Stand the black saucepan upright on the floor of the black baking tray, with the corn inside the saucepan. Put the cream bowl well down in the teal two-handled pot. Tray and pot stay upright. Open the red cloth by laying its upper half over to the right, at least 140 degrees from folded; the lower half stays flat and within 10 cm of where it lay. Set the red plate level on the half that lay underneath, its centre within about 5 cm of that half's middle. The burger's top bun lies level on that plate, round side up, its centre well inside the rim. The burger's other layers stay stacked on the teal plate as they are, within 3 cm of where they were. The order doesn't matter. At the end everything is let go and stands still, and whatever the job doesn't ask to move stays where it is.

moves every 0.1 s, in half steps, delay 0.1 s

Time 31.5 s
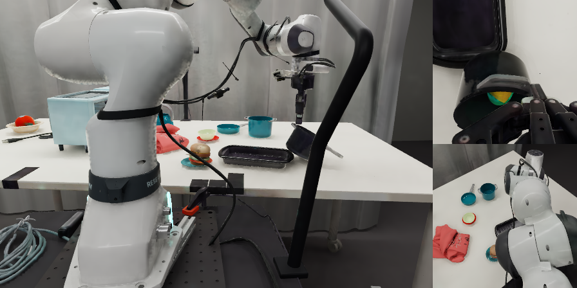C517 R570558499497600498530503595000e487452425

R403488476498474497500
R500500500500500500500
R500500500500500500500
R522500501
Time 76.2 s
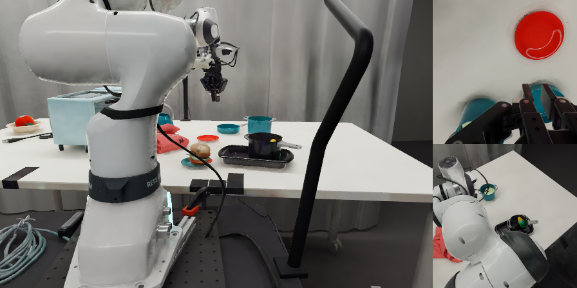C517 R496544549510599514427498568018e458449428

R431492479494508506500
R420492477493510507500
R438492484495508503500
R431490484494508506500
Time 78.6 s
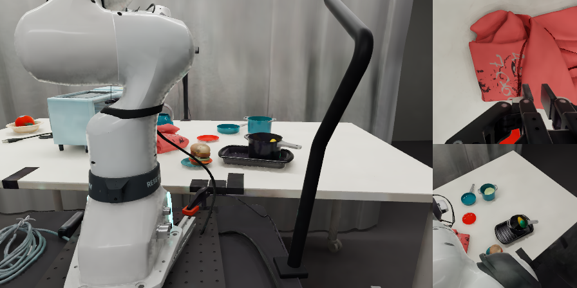C517 R444545531495600494445502583018e444442420

R466498507500504507500
R469498507501504506500
R474498511501502506500
R480496513501502506500
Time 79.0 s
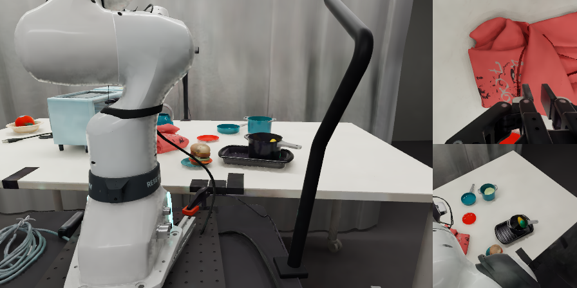C517 R441546530495600493445503584018e444442420

R483494515503502508500
R485494514503502508500
R486494516504502507500
R490494514
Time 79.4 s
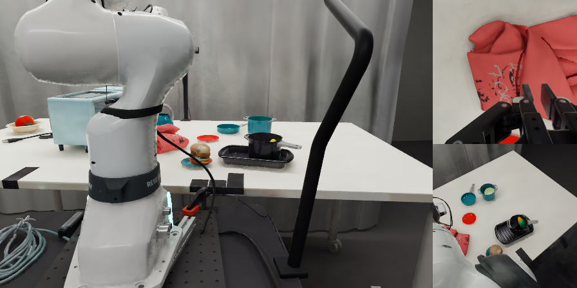C517 R440546530493600493446502584018e444441420

R492494514
R497496514
R498498513
R502502511
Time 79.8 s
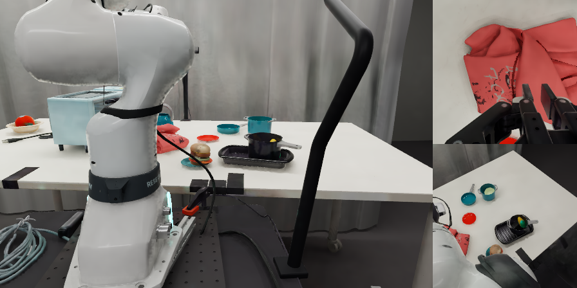C517 R439545531492600494446500584018e444441420

R501502506
R502504503
R501504502
R501504502
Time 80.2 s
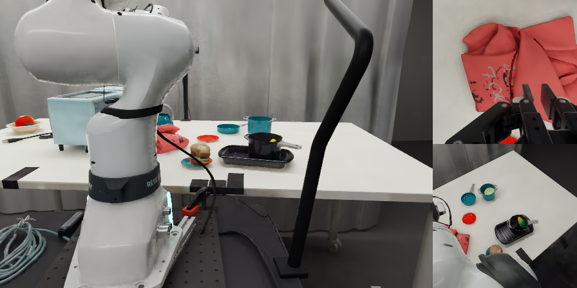C517 R439545531492600495446500584018e444441420

R501504502
R501504502
R501504502
R501504502
R501504502
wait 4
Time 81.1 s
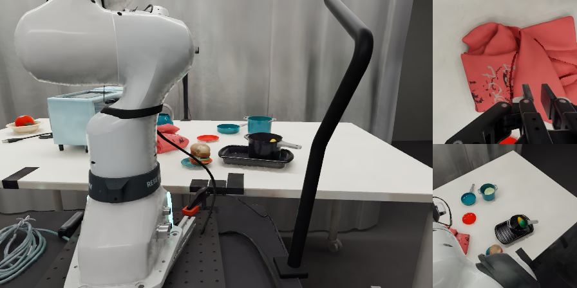C517 R439545532492600495446500584018e444442420

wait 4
R501508502497500499540
R502516503499500498540
R503532505499500498540
R503542508499500498540
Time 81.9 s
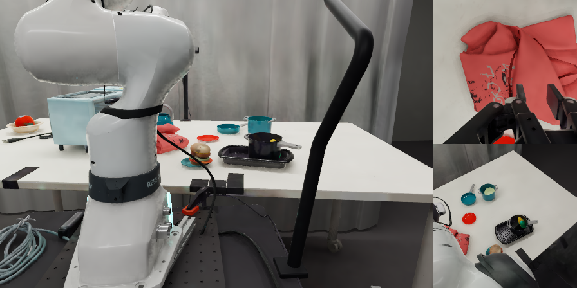C517 R439547532492600495446500584040e444443421

R503556512500498500540
R502564515500498500533
R501570516500498500523
R501570516500498500513
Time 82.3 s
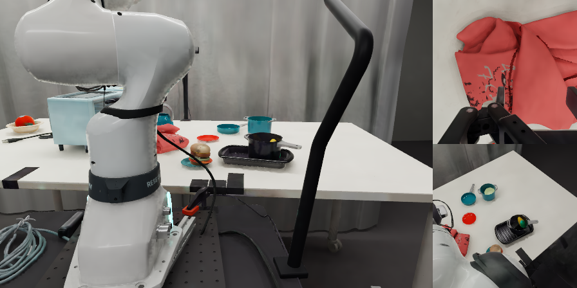C517 R440555533493600494445501584079e443447424

R497570514
R495570510
R493564507
R493556504
